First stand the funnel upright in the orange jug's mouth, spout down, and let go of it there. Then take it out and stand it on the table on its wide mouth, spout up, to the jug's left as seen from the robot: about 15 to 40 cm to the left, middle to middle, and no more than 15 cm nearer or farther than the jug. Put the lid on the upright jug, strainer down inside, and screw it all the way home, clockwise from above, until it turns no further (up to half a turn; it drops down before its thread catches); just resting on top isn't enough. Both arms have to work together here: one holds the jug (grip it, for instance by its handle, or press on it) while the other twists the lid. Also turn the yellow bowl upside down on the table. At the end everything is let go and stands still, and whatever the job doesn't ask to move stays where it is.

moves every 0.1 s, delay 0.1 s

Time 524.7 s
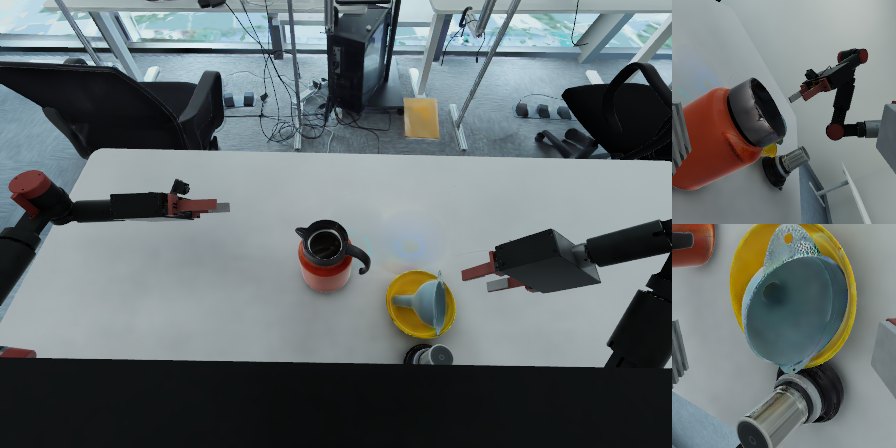C559 R567645304443582507581558493070e599633249 L445632338600500505503413450070e369620265 E500560

hold
R497503497504498502460
R494505494509496503460
R490510488515492504470
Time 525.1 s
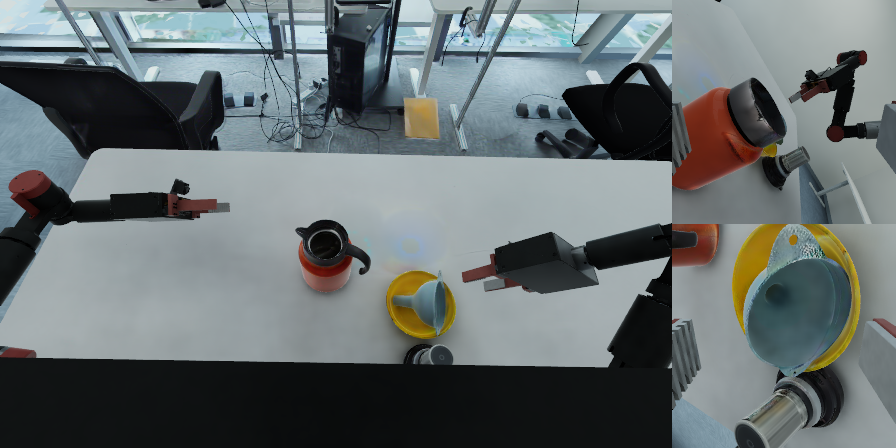C559 R565647302440579513580560504042e598634239 L445632338600500506503413450070e369620265 E500560

R486514484520489505482
R483518480523488506493
R481519478525487507500
R480519480523488507500
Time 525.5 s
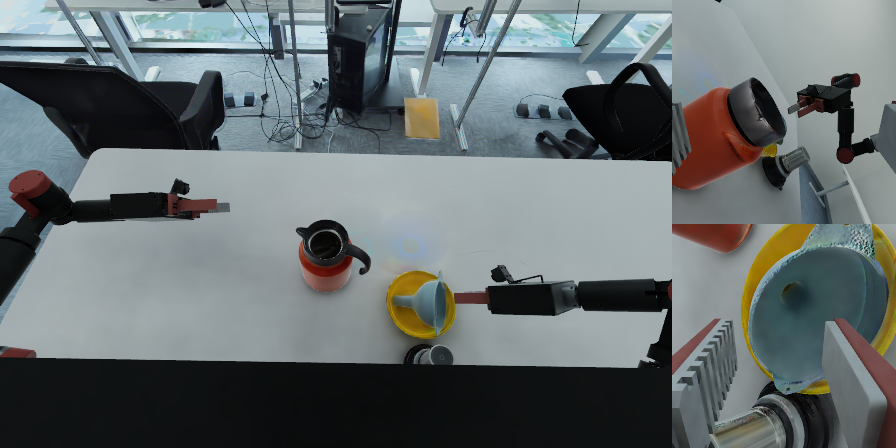C558 R562649300431568526572559538031e598629222 L449628342600500505503413450070e372616270 E500560

R479520484521489506500
R481517492512494504500
R483514499505498502500
R484511503503498501500
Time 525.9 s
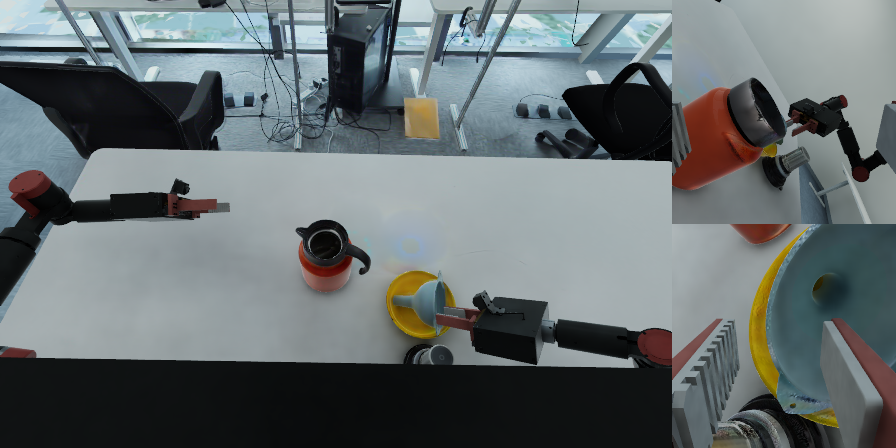C558 R554656297425557532564552557031e594625206 L449628342600500505503413450070e372616269 E500560

R487509504
R493505503
R498500501
hold
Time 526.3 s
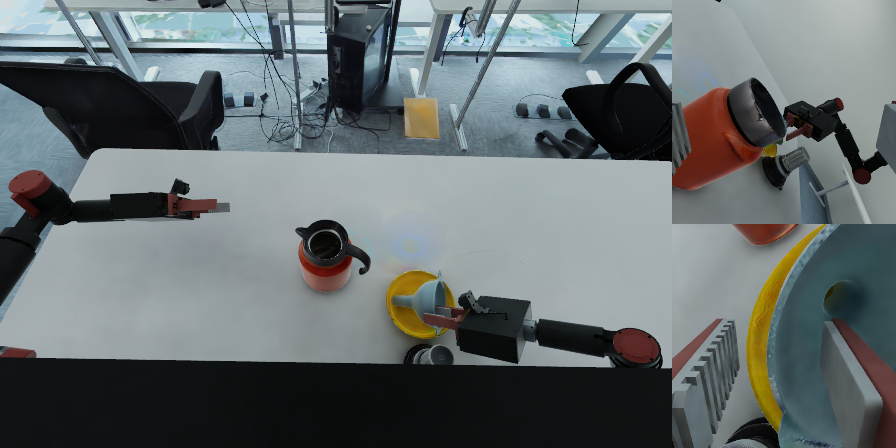C559 R547663294424557531563553558031e589629202 L445632338600500505503413450070e369620265 E500560

hold
R500500500500500500469
R500500500500500500469
R500499500500500500479
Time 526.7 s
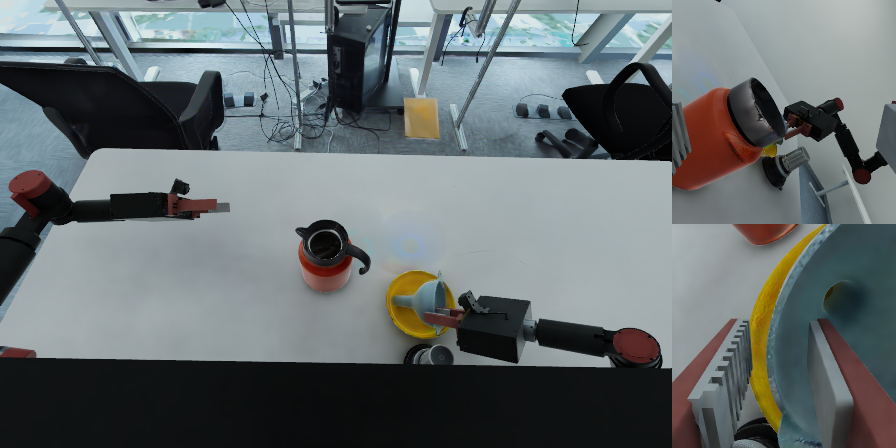C559 R547663294424557531563553558009e589629202 L445632338600500505503413450070e369620265 E500560

R500500500500500500491
hold
hold
hold
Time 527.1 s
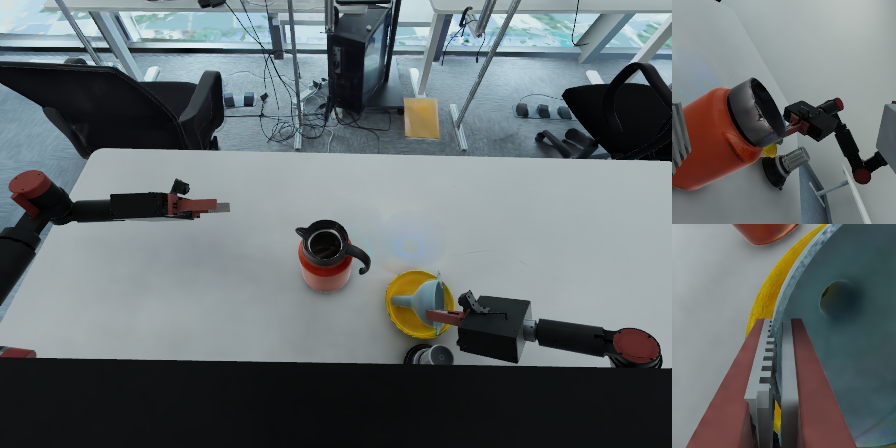C559 R547663294424557531563552558002e589630203 L445632338600500505503413450070e369620265 E500560

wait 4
R500486500
R500474500
R496463501501500498499
R493456501501499497499
R478457501503494494499
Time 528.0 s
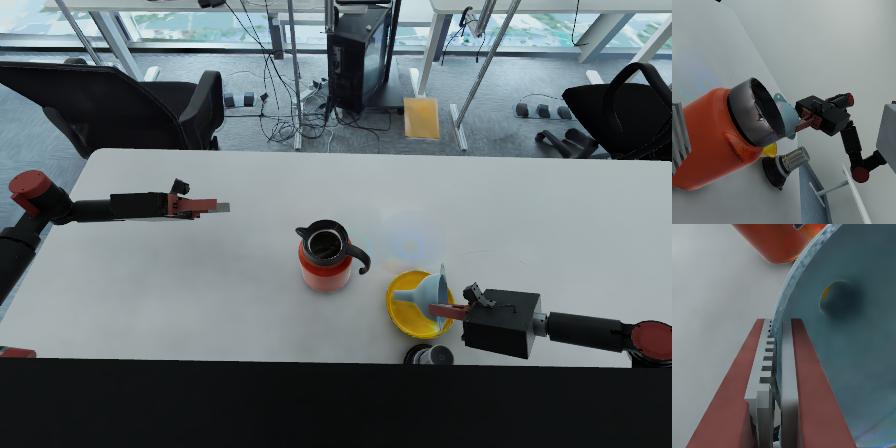C559 R544646294425559530563550559002e588632212 L445632338600500505503413450070e369620265 E500560

R463462500504490490499
R454467503505488488499
R449472503506487488499
R447472504507486487499
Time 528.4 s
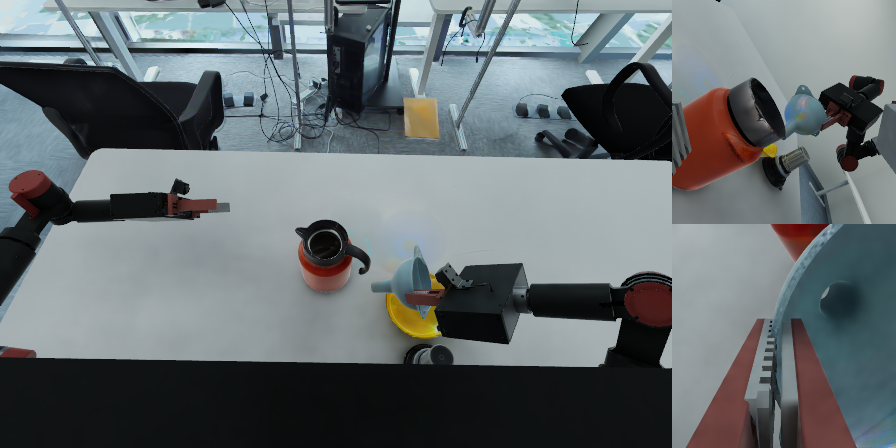C559 R524633294432571520559535573002e580633235 L445632338600500506503413450070e369620265 E500560

R445473502507485487499
R444473503507486487499
R445473502506486487499
R448474504507485486499
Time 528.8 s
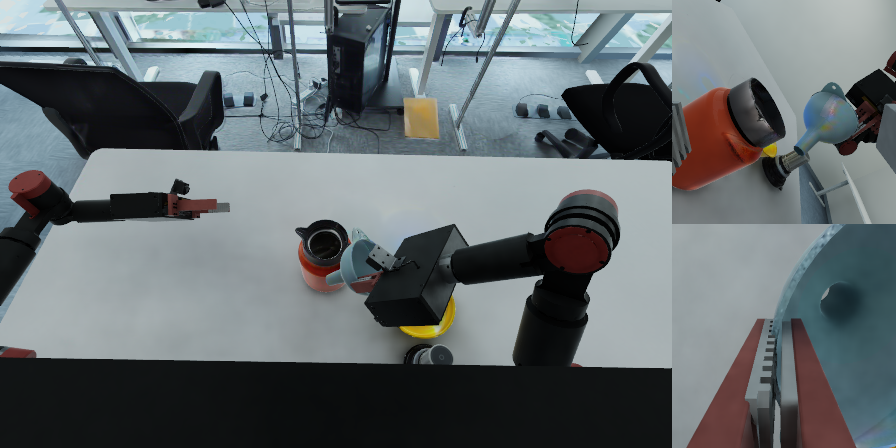C559 R503624295442580514548520585002e565625258 L445632338600500506503413450070e369620265 E500560

R449474505507484485499
R465481511507482483499
R480486517508481482499
R498494524509479480499
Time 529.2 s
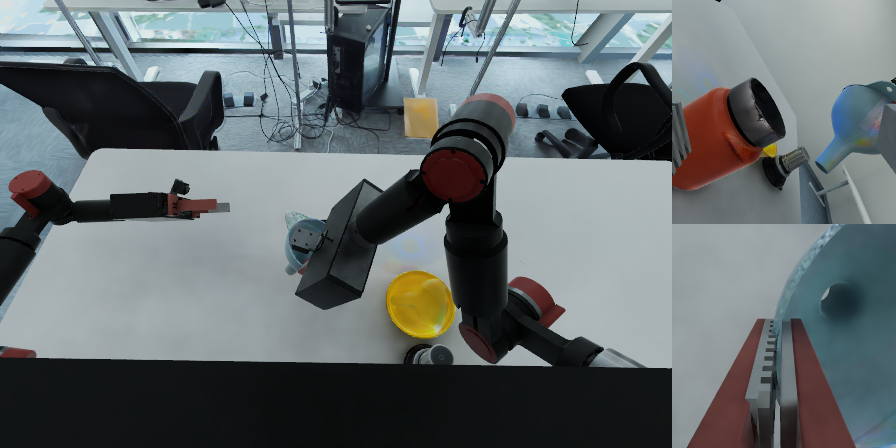C559 R487616301464593509521498598002e551606279 L445632338600500506503413450070e369620265 E500560

R513499531510477478499
R520502533509479479499
R522503533509480480499
R518503524507485485499
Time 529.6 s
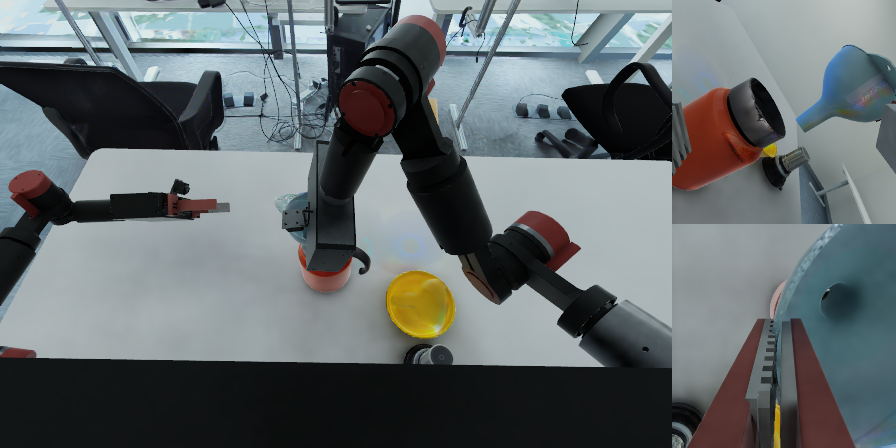C559 R494617313488598514489485598002e551595289 L445632338600500506503413450070e369620265 E500560

R512501516504490490499e497492503
R506501508502495494499e495498497
R502500502
hold
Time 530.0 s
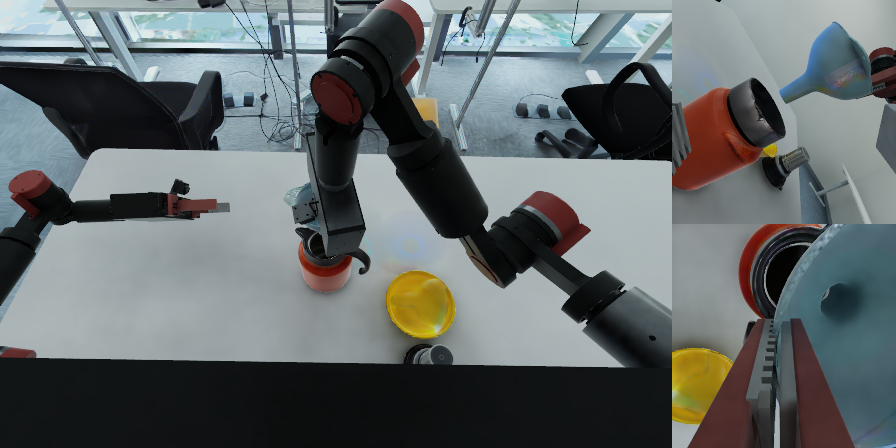C559 R498618317496598517478483596001e551592291 L445632338600500506503413450070e369620265 E500560

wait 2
R500508499
R500517498
R501533498501500501499
R501545498e508534479
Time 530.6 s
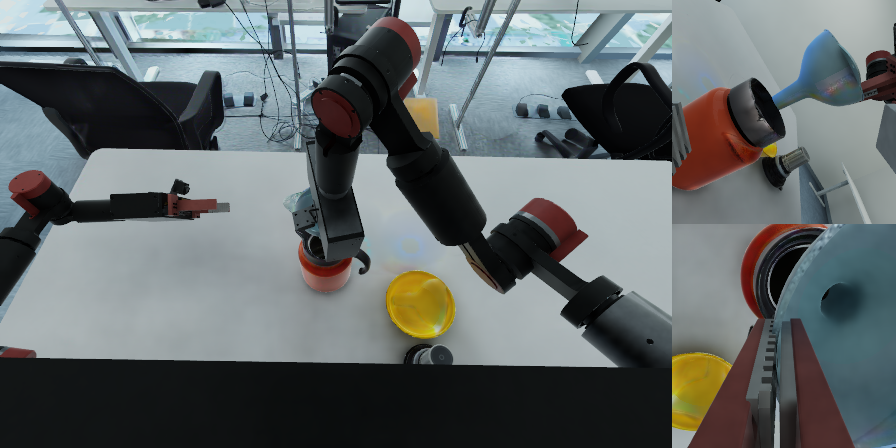C559 R498626316495598518478481596001e552596289 L445632338600500506503413450070e369620265 E500560

R501539499e504528479
R500529499
R500521499
R501515499
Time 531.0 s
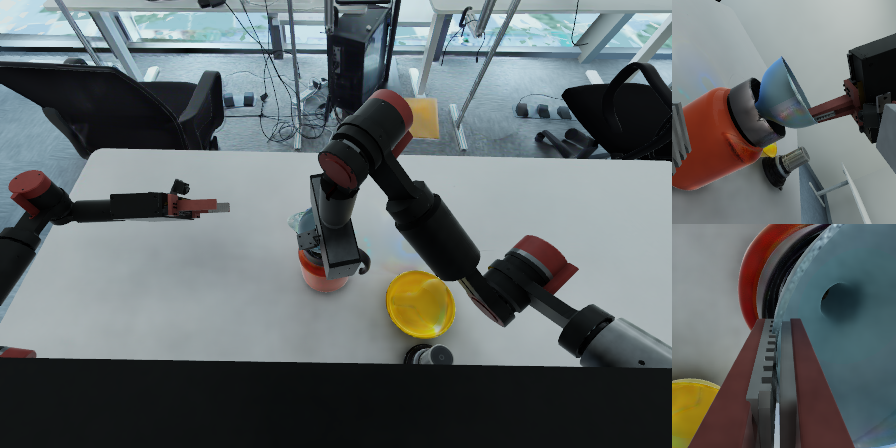C559 R498639316495598518479481596001e555606283 L445632338600500506503413450070e369620265 E500560

R501507500
hold
hold
hold
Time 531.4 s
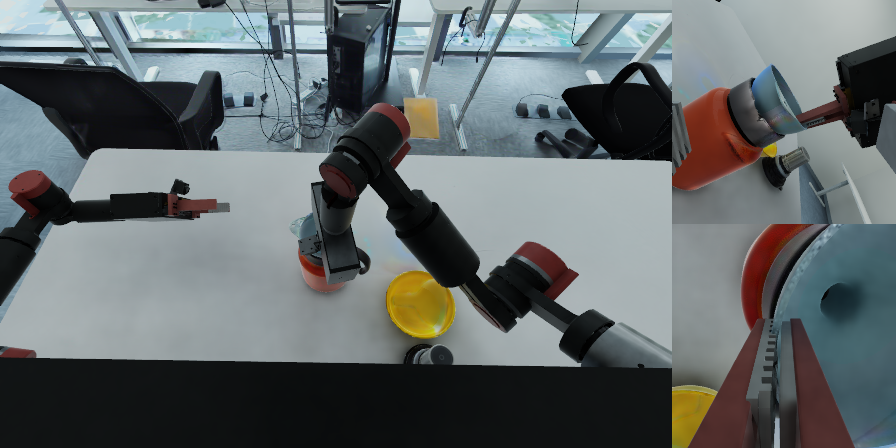C559 R498641316495598518479481596001e556607282 L445632338600500506503413450070e369620265 E500560

R500500500500500500527
R500500500500500500527
R500500500500500500519
R500500500500500500507
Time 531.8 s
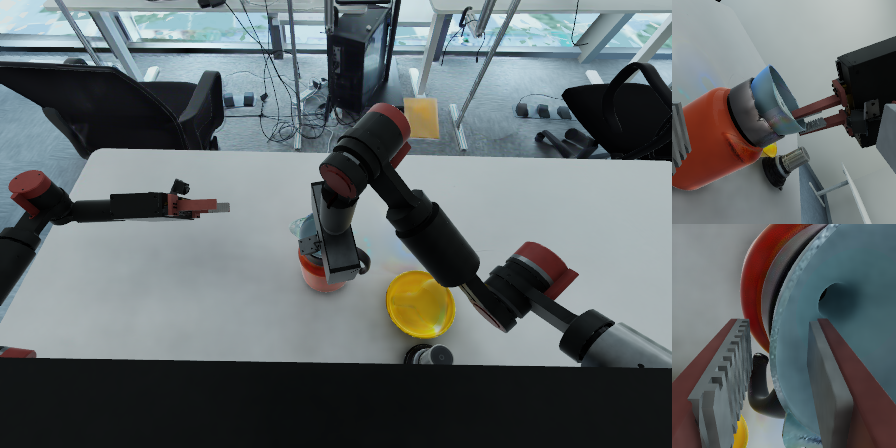C559 R498641316495598518479481596028e556607282 L445632338600500506503413450070e369620265 E500560

hold
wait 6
R500492499
R500485497
R501483497
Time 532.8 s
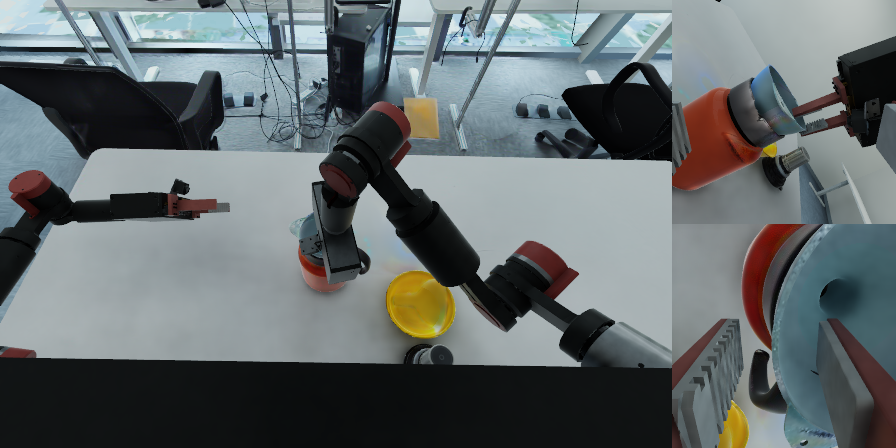C559 R499638315496598518479481596028e555606283 L445632338600500506503413450070e369620265 E500560

R501482497500500499500
R500489498
R499497500e496500496
Re497501496
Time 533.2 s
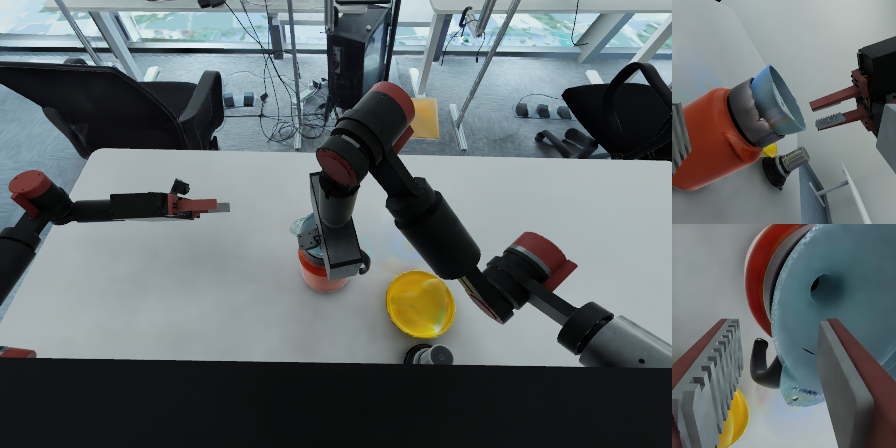C559 R498634315497598519478481596028e553604284 L445632338600500506503413450070e369620265 E500560

hold
hold
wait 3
R499507500
R498514501
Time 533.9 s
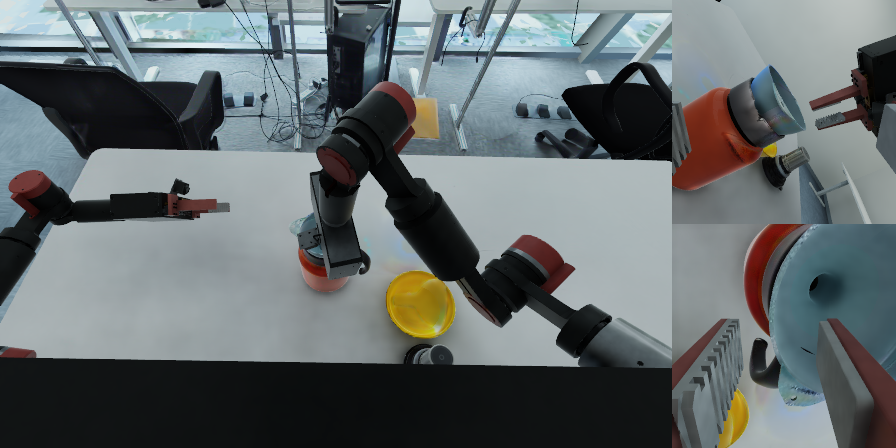C559 R498635315496598518478481596028e553605283 L445632338600500506503413450070e369620265 E500560

R498515502
R499515502
R500508501
hold
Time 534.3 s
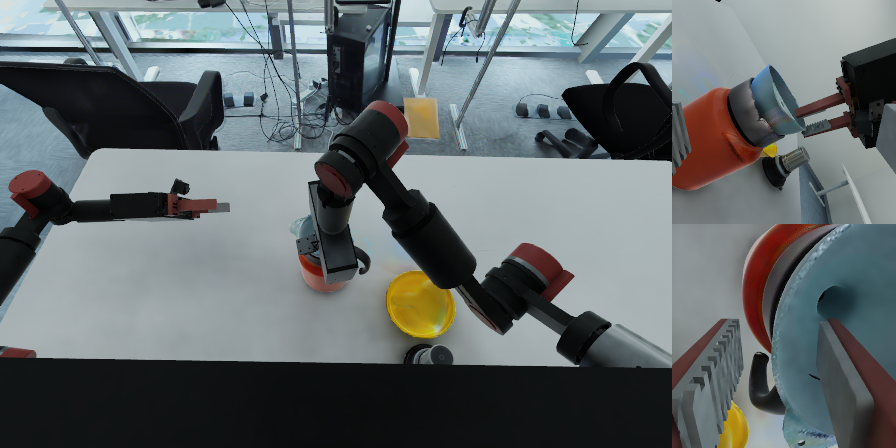C559 R497641315496598518479482596028e554607281 L445632338600500506503413450070e369620265 E500560

hold
hold
R500500500500500500472 L500500500500500500490
R500500500500500500472 L500500500500500500490
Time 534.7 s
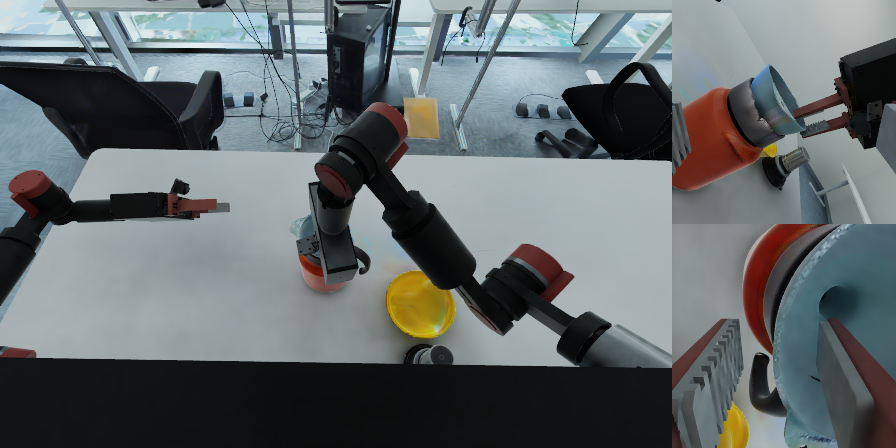C559 R497641315496598518479481596018e554607281 L445632338600500506503413450065e369620265 E500560

R500500500500500500482 L500500500500500500495
R500500500500500500494
hold
hold
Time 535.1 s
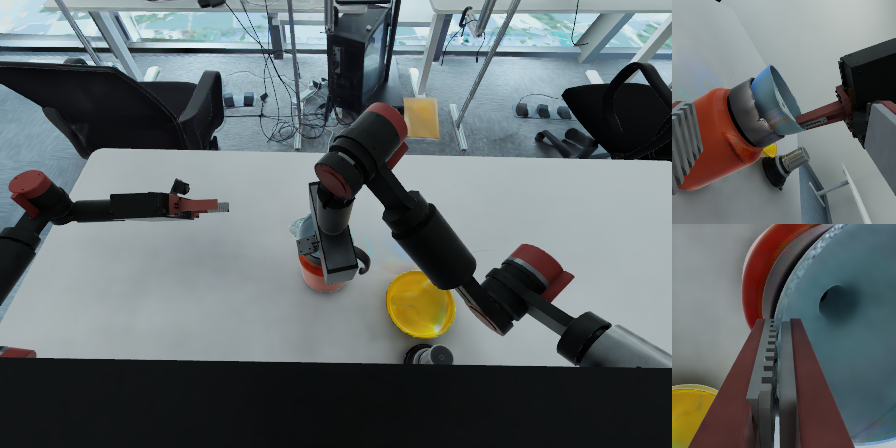C559 R498640316497598518478482596001e553605282 L445632338600500505503413450061e369621264 E500560

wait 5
R500487500 L501499499
R500476500 L501498498501499499500
R499459501 L503497496502497498500
R499447500 L505496494502496498500
R499453499499502507499 L505496492503496497500
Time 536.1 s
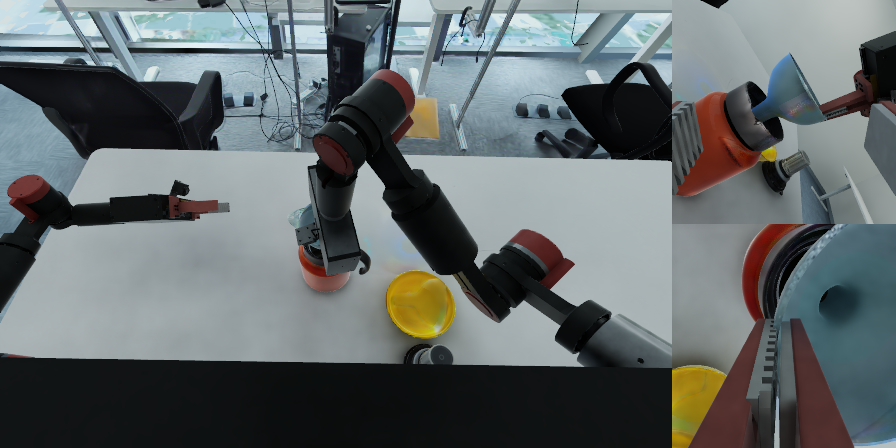C559 R498626316497598518478482596001e551601284 L447631336600498509503415448061e370622260 E500560

R497460499498503512499e495491501 L506495491504495496500
R496475499496504520499e503509493 L508494489504494496500
R494485499494506528499 L509494488505493495500
R496494498493506530499 L510493486506492494500
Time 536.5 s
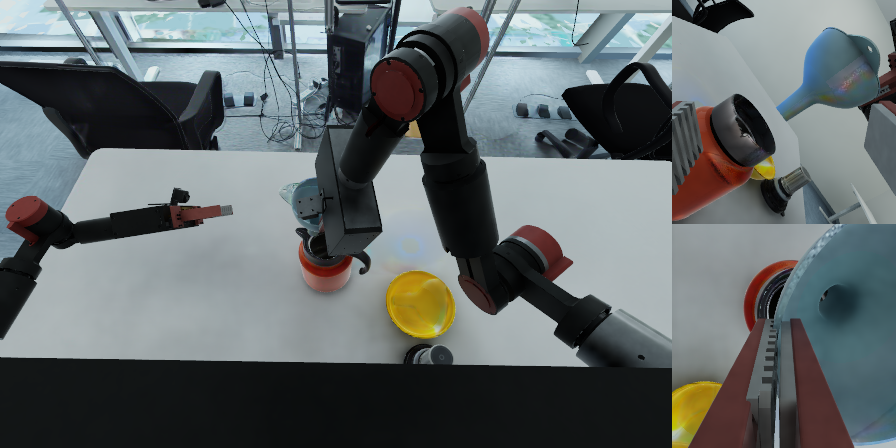C559 R496613315469594514490482598001e551602282 L450629332598491517502419442061e373627249 E500560

R496501498492506531499 L511492484506491494500
R495503498492507532499 L512492484506491494500
R495504497491507532499 L512493484506491493500
R496503497491507532499 L510493485506492494500
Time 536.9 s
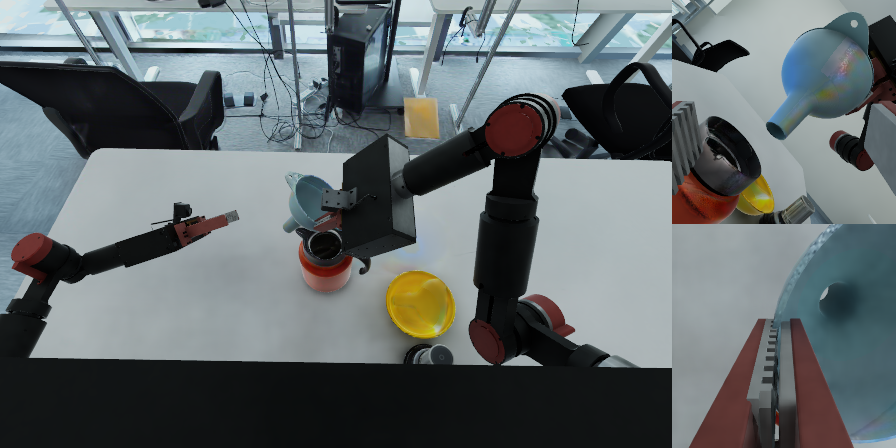C559 R493613314425565510508493599001e557619264 L455624325593477530503426433061e383632234 E500560

R496503497492506531499 L509493486505493495500
R496503497492507532499 L508493489504494495500
R496503496491507532499 L507494490504494495500
R497504498491506531499 L506495492503495497500
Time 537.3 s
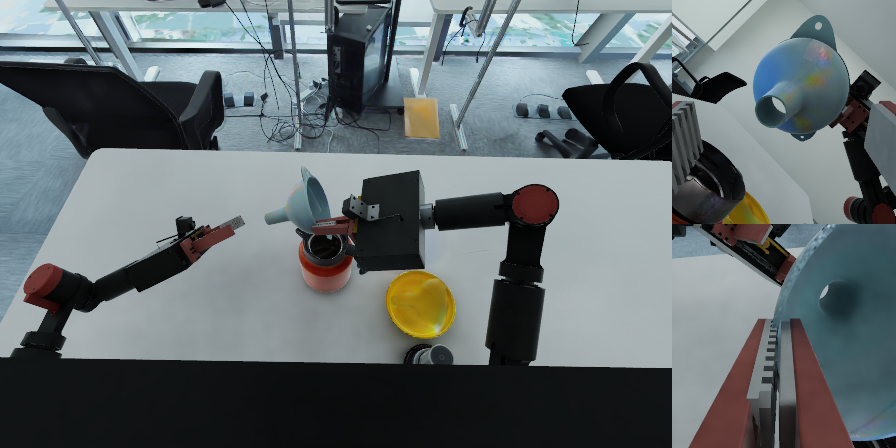C559 R491614314404524514517509598001e556625242 L458622320588469536505430429061e391633225 E500560

R496501498492506530499 L505496494502497498500
R498501498493505523499 L503498495502498498500
R498501498495503517499 L502498497501498498500
R499500499497502509499 L501498499
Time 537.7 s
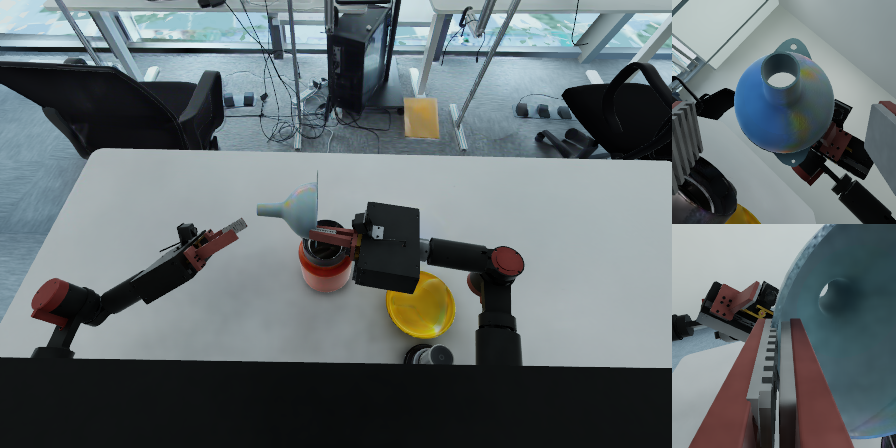C559 R490614314402495519518521596001e554625231 L460621319586466538505432427061e395634221 E500560

Re503501497
Re505502500
hold
hold
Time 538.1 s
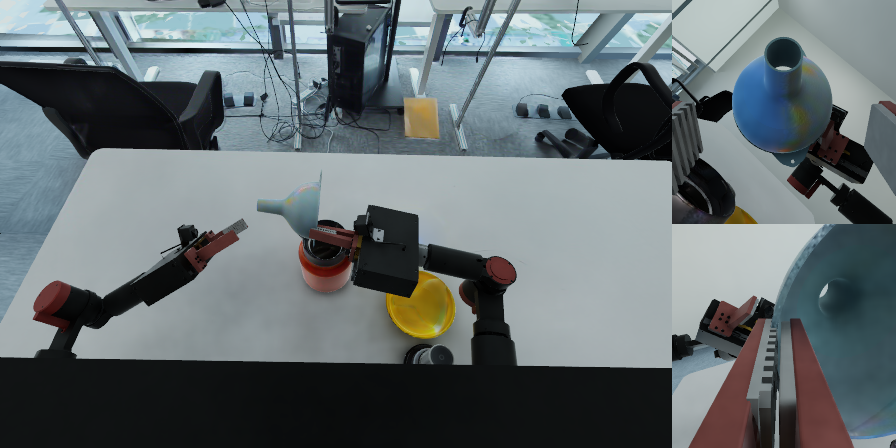C559 R490614314402493520518523595001e553625229 L460621318586466538505432427061e396634221 E500560

hold
L506494504500500500481
L512490509500500501481
L521486515500500501490
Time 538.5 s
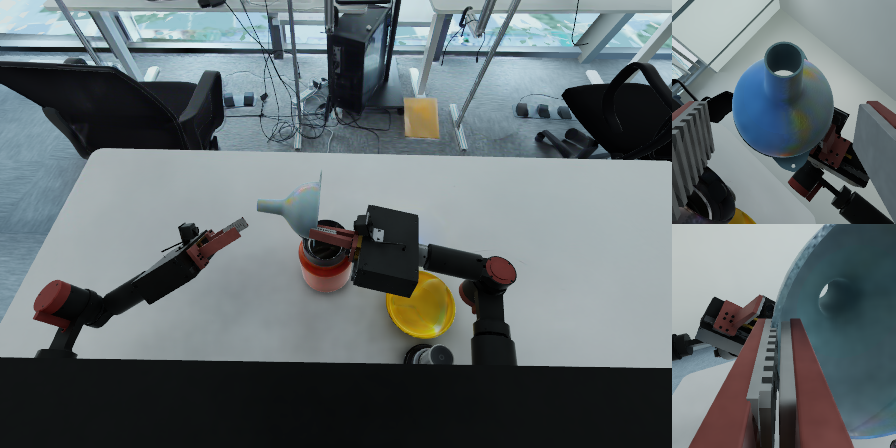C559 R490614314402493520518524595001e553625229 L462619320586466539506432427045e397634222 E500560

L529483519
L524487514
L517492508
L508495504
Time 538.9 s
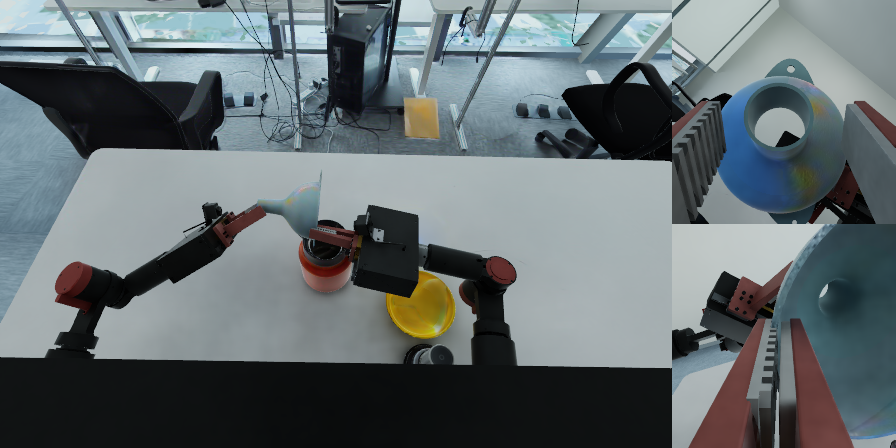C559 R490614314402493520518524595001e553625229 L472614326586467539506432427044e401635227 E500560

L502499501
hold
hold
L500499500501499501460
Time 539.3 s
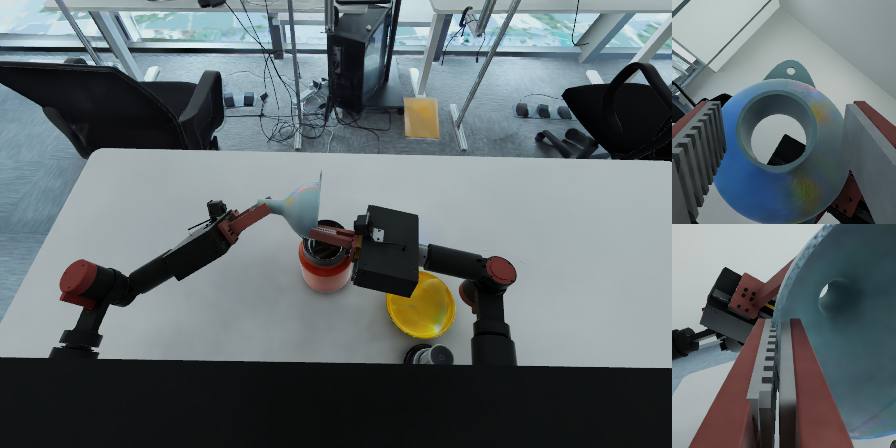C559 R490614314402493520518524595001e553625229 L473613326586466538506432427043e402635227 E500560

L500499500501499501460
L500500500500500500467
L500500500500500500477
L500499500500500500477
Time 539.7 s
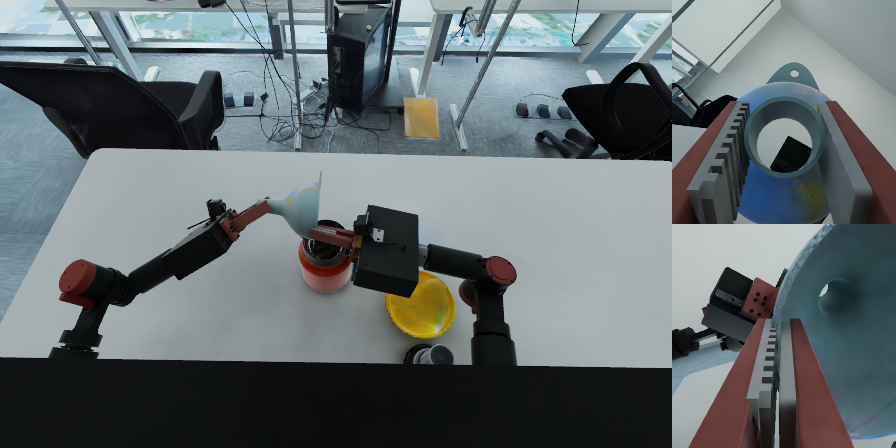C559 R490614313402493520518524595001e554625229 L473613326586467539507432427024e402635227 E500560

L500499500500500500477
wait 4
R500500500500500500540
R500500500500500500540
R500500500500500500540
R500499500500500500540
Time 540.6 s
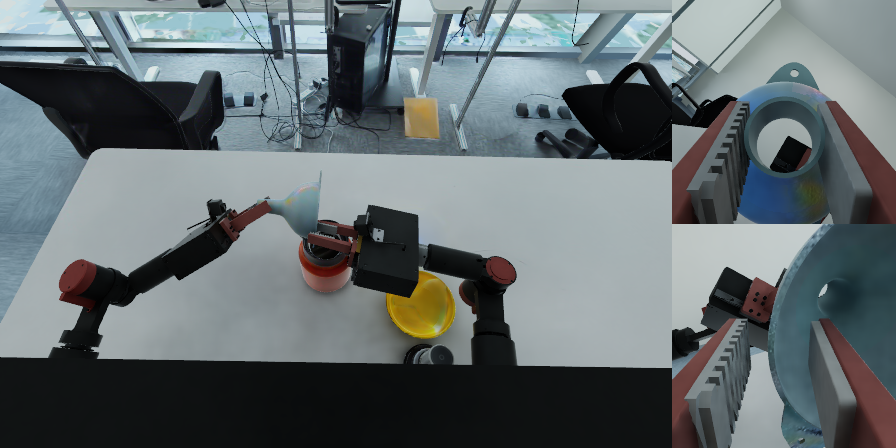C559 R490614314402493520518524595034e554625229 L473613326586467539507432427024e402635227 E500560

R500499500500500500536
R500500500500500500524
R500500500500500500511
hold
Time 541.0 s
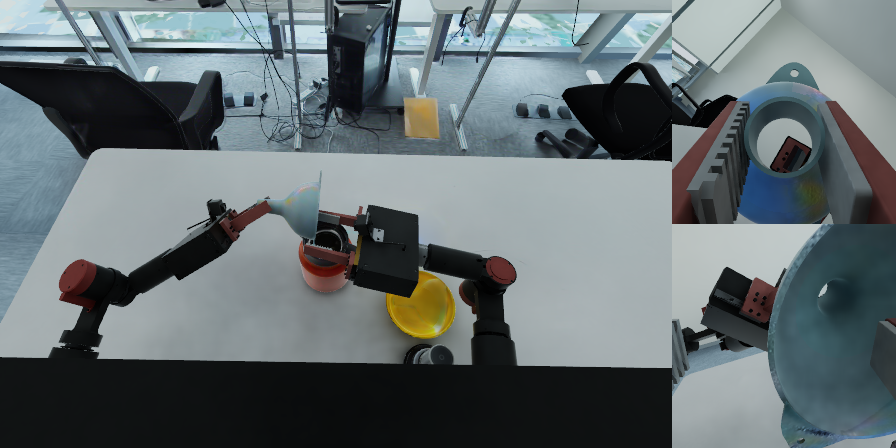C559 R490614314402493520518524595070e554625229 L473613326586467539507432427024e401635227 E500560

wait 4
R508500498 L497502499
R516500497501499500500 L495503499500501501490
R522504494502498497500 L489508500502502509490
R526507491502497495500 L483513501503503515490
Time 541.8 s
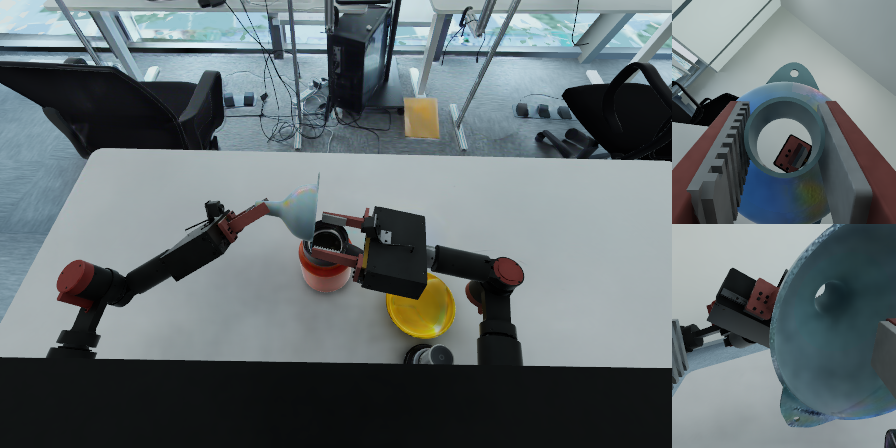C559 R497616311402496518516521596070e559627230 L469616326589473537511434426023e394634230 E500560

R532511486502495491500 L476518503504505523490
R538515482503492487500 L471522504505506529490
R541519480504491485500 L468524505506506531490
R540520478504490484500 L467526505506505531490
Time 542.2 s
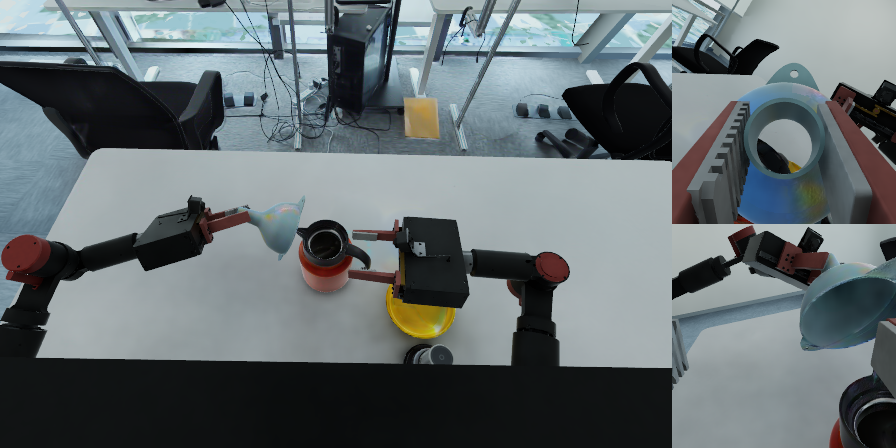C559 R511621304401511508510516598070e570631232 L459624328596505529527446420023e379630237 E500560

R540520478504490484500 L469528504506505532490
R540520479504490484500 L470530504506506532490
R541520479504490483500 L472531504507506531490
R541520479504490483500 L473532504507506531490
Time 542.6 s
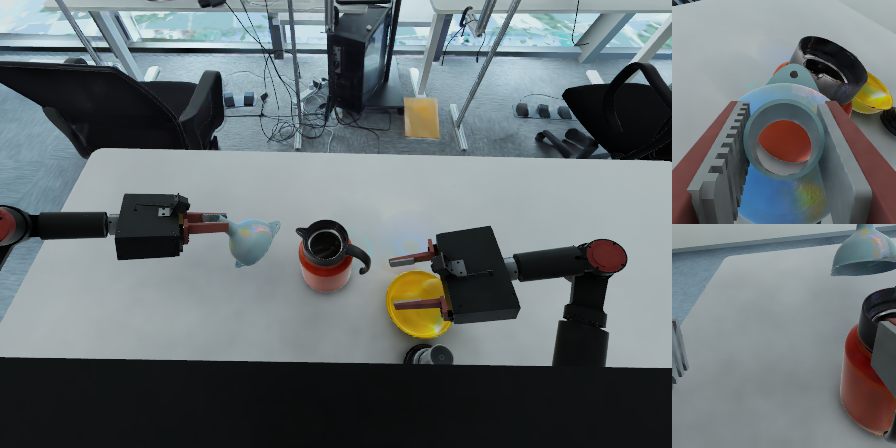C559 R528630294406535494497509600070e585634237 L446637330586546524540471413023e364623246 E500560

R541521479504490484500 L474534504506506531490
R541520479504490484500 L475536505507505531490
R541520479504490483500 L482535503505504524490
R540521479504490483500 L486534502504503517490
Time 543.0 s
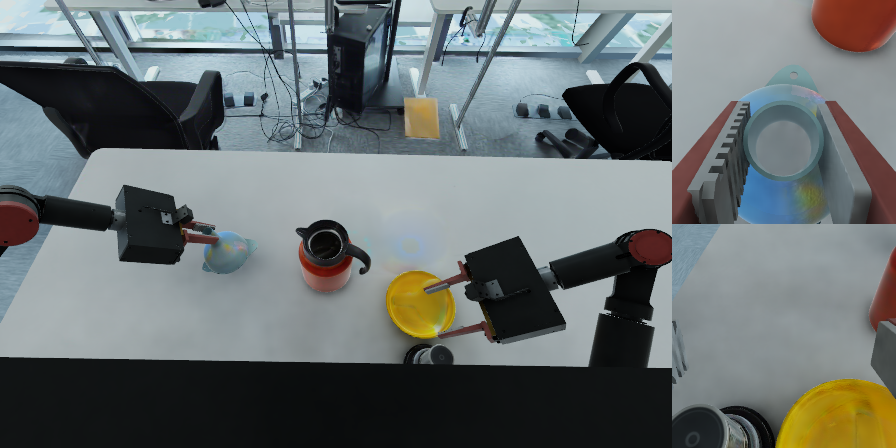C559 R548640283422560482482506598070e601634239 L435654332559577524539499408023e359619253 E500560

R536518481503491485500e533496499 L493528501502502509490
R532515484503492487500e531495498 L498522501
R524511489502494491500 L500516500
R516508492501496494500 L500512499
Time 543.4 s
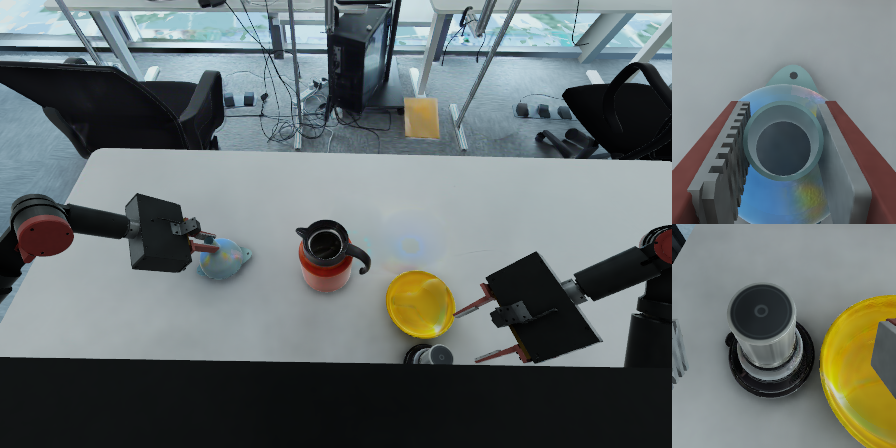C559 R559646277435573477472506596070e610633239 L434663332555580524538502408023e360620253 E500560

R507504496501498497500 L500505500
R502501499
hold
hold
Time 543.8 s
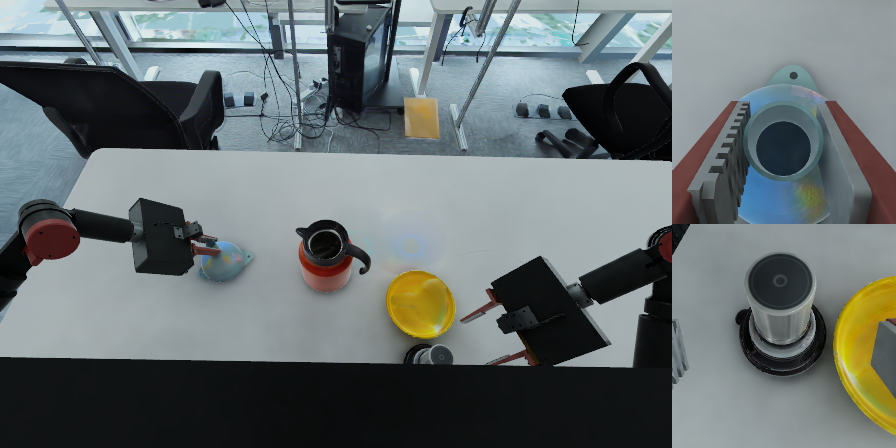C559 R561647276437574477471506596070e612633238 L434664332555580524538502408023e361620252 E500560

R496505499501499498500 L500500500500500500540
R492510498502497497500 L500500500500500500540
R484521494503496497500 L500499500500500500540
R477529491503496496500 L500499500500500500529
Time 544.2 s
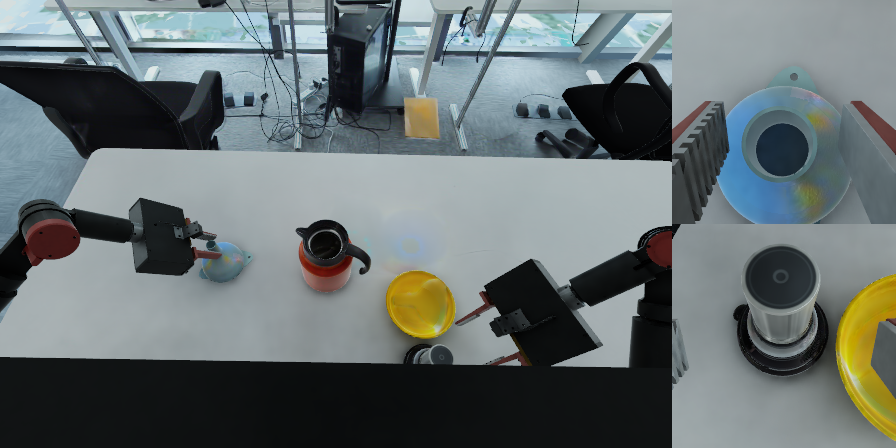C559 R557652275441577477468504595070e611633236 L434664332555580524538502408053e360620252 E500560

R478527491501498498500 L494491497500500500516
R481524492 L488482494
R487519493 L485480493
R490513495 L486480493
